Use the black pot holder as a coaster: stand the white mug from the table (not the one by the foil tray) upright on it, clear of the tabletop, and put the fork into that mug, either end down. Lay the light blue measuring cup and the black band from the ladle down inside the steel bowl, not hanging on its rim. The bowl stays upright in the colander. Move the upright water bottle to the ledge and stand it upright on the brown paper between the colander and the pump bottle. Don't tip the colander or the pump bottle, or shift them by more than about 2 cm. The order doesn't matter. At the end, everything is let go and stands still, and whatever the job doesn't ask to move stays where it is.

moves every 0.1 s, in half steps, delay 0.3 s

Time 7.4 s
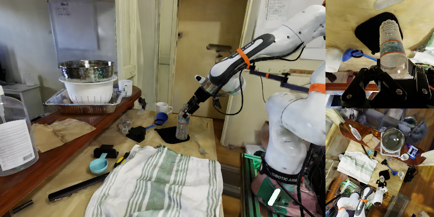C522 R535589457444583506489500401063e646476393

R500478502
R500456502
R496408499
R494368501
R456354488
R422360473
R385392452
R361422439500504492490
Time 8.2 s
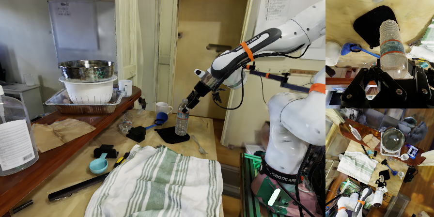C522 R533578456443582505490500400063e649476387

R345444436498504491490
R335454438498506489490
R326460443498506489490
R319462445500508490490
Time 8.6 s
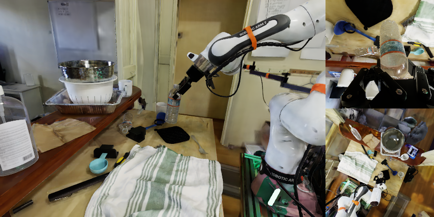C522 R517560447441580506491500400063e648475383

R315466445500508492490
R311468444500508492490
R309470444500508492490
R308472441500508492490
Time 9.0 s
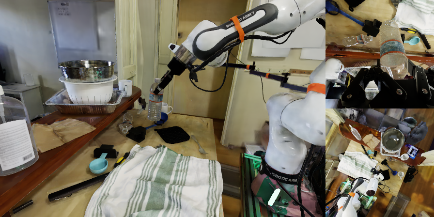C522 R495552436442581505491499400063e634470384

R306476439500506492490
R305478435500506492490
R303480434500506492490
R301482434500506492490
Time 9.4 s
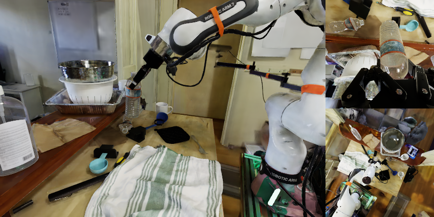C522 R471544425442581506489500401063e615468383

R301486434500506492490
R299488434500506492490
R306502437500506492490
R312514440500506492490
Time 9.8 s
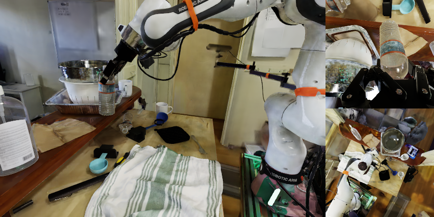C522 R446537414442581506489500401063e596470380

R355554458501506492490
R395588474501506494490
R437598490499506494490
R462590497499506494490
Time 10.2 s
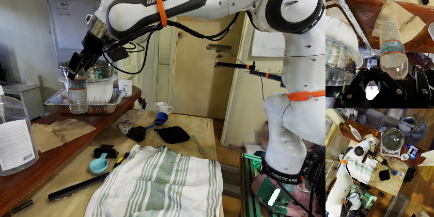C522 R423533405442581506489499401063e577476378

R474568497499506496490
R478554496
R482550497
R484552497
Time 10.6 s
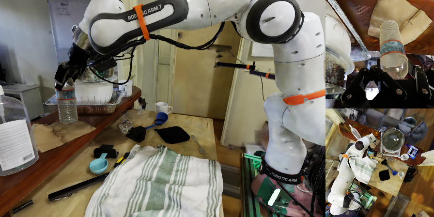C522 R415542403444582507488501401063e567482377

R485548495
R487546495
R489540496
R489538494
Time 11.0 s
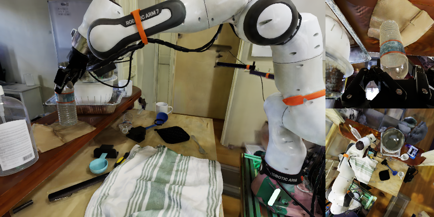C522 R414545403444582508488501401063e566483376

R491536494
R491536494
R491532496
R493522497
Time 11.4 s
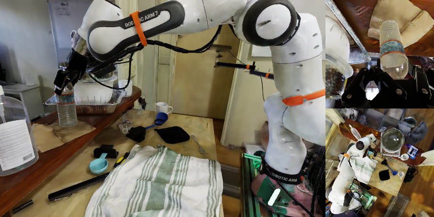C522 R414546403444583508488501401063e565484376

R494510501
R498504500
R498504500
R498504500
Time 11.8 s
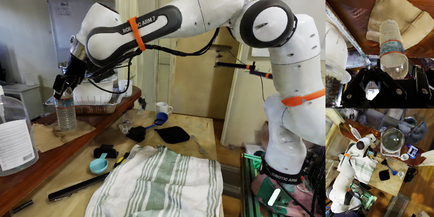C522 R413550402445583508486500401063e564485376

hold
hold
hold
hold
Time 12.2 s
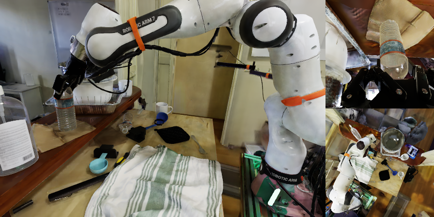C522 R412550402445583508486500401063e564485377

hold
hold
R502502500500500498526
R502502500500500498526
R502502500500500500526
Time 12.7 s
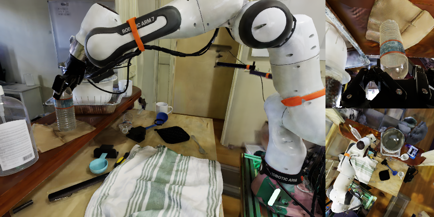C522 R412550402445583508486500401063e563485377

R502500500500500500520
R504498503500500500511
R504496503
R504496503
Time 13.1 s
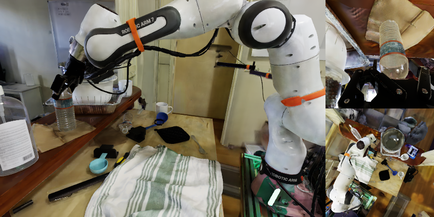C522 R412551402445583508486500401077e563485376

R502496500
R502496498
R502498498
R504498499
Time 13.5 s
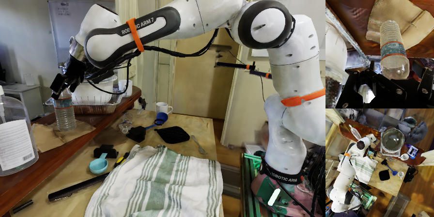C522 R412551402445583508486500401088e563486377

R504498499
R504498499
R504498499
R504498499
R504498499
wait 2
R504502499
R504502499
R504504499
R504504499
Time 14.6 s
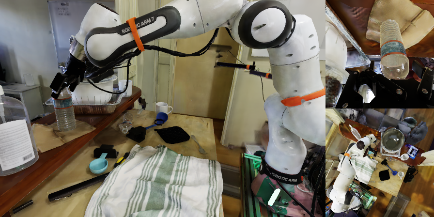C522 R412550402445583508486500401088e563485377

R504502501
hold
hold
hold
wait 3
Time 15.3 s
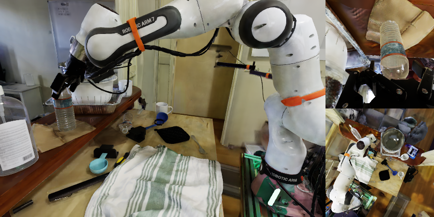C522 R412550402445583508486500401088e564485377

R511482498
R523464496
R548428493
R571398489
R600382497500498498500
R621378507501498496500
R632434547504488489494
R635492584509480483494
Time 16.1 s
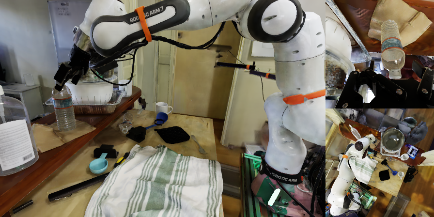C522 R416543402444583508487501401088e568482377

R629544614514472480490
R620570629514468480495
R610576629512466480491
R603570625510464481495
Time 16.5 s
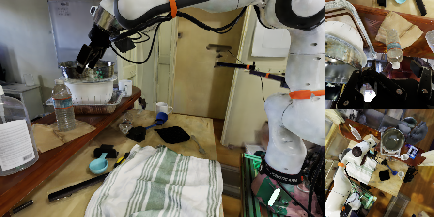C522 R436529409449586508493505400082e585473379

R594562628508462481491
R587558630507462483500
R578556637507462483491
R567556641507462483495
